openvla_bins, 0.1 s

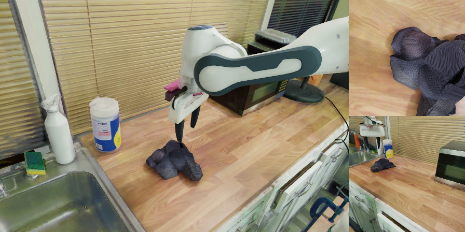R 41 51 780, -6 83 55, 54 -43 72, 90. Camera 674, 7 -83 -55

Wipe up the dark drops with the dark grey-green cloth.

done
